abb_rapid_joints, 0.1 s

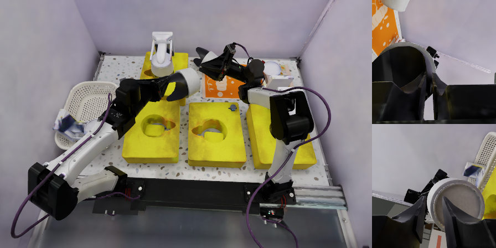R joints 16 115 70 67 -56 102, 411 -20 288, 27 94 21, 17 17 -97, 26. L joints -26 61 46 0 -6 -107, 339 119 291, 91 -34 -25, 32 18 93, 9. Camera -165 18 893, 47 3 -88, 4 -100 -1
T_ROB_R: MoveAbsJ [16.0,114.7,70.3,67.0,-56.4,102.1], vmax, fine, tool0;
T_ROB_R: g_MoveTo 26.4;
T_ROB_L: MoveAbsJ [-26.2,60.6,45.9,0.4,-5.7,-107.1], vmax, fine, tool0;
T_ROB_L: g_MoveTo 9.4;

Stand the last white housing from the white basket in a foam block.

T_ROB_R: g_MoveTo 25.7;
T_ROB_L: MoveAbsJ [-26.4,60.5,46.3,0.4,-6.6,-106.7], vmax, fine, tool0;
T_ROB_L: g_MoveTo 0.0;
